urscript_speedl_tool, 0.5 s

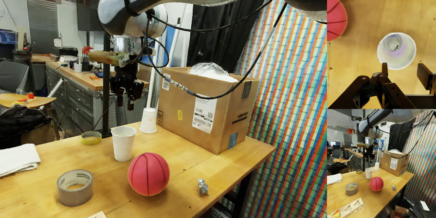R -111 204 642, 1 100 0, -81 1 59, 45. Camera 407, 3 30 95, 100 -10 0

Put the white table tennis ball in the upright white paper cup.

speedl(in_tool([0.001, 0.001, -0.002, 0.00, 0.00, 0.00]), a=5)
rq_move(121)
